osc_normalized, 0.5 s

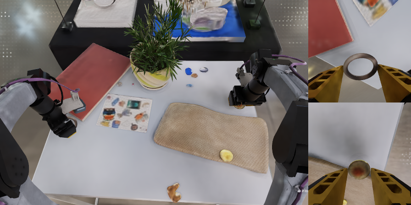R 458 -291 53, 13 5 -99, 7 -100 -4, 45. L 334 360 71, 2 -6 -100, -74 -67 3, 71. Camera 47 -6 728, 51 6 -86, 6 -100 -4

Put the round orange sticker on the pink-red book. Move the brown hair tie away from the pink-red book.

[-0.260, 0.224, 0.021, -0.011, 0.001, 0.165, 0.18, -0.142, -0.232, 0.025, -0.002, 0.000, 0.258, -0.30]
